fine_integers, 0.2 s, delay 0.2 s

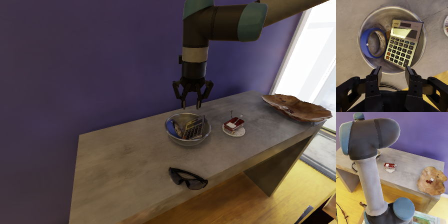R 479 477 199, 0 0 -100, -50 -86 0, 41. Camera 120 759 452, 75 -39 -54, -47 -88 -2
47853,47672,19852,30286,-8172,3,4090

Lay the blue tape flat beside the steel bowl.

48679,47563,18164,32467,-8557,847,4010
